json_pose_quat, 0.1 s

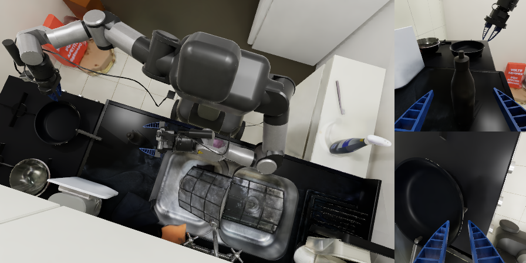R 204 -706 91, 40 -8 -91, -90 -19 -38, 29. L 268 -239 128, 19 -97 -16, -98 -19 0, 93. Camera 316 23 1099, -15 -5 -99, -30 95 0
{"right": {"position": [0.204, -0.706, 0.091], "rotation": [0.102, -0.748, 0.630, -0.182], "gripper": 0.029}, "left": {"position": [0.268, -0.239, 0.128], "rotation": [0.412, 0.586, -0.485, 0.501], "gripper": 0.093}}

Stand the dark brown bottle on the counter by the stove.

{"done": true}
